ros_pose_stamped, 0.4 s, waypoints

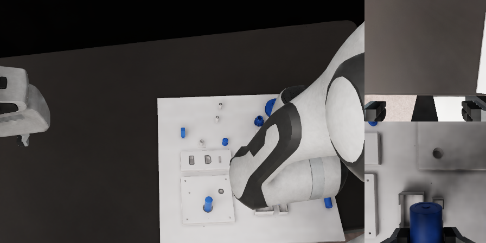R 286 -253 76, -6 0 -100, -10 -99 1, 32. L 330 244 308, -2 0 -100, -1 -100 0, 78. Camera -112 9 963, 55 -9 -83, -16 -99 0
right_pose: {position: {x: 0.2856, y: -0.2534, z: 0.0759}, orientation: {x: 0.998, y: -0.052, z: -0.032, w: 0.001}}
right_gripper: {position: 0.0321}
left_pose: {position: {x: 0.3305, y: 0.2436, z: 0.3085}, orientation: {x: -1.000, y: 0.003, z: 0.009, w: 0.002}}
left_gripper: {position: 0.0780}

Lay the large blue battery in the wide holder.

right_pose: {position: {x: 0.2882, y: -0.2376, z: 0.0699}, orientation: {x: 0.998, y: -0.056, z: -0.031, w: 0.001}}
right_gripper: {position: 0.0251}
